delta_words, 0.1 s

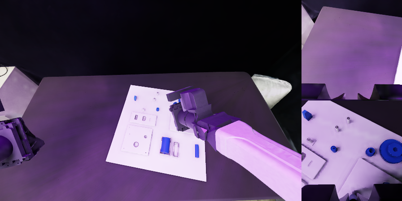R 114 512 202, -22 81 54, 93 0 38, 14. L -323 372 80, -15 75 64, 97 0 23, 24. Camera 554, 0 85 52, 100 0 0

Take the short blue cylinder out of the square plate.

R right 3 up 3 near 7 tipaway 5 tipleft 2 close 14 L right 0 tipaway 0 open 1
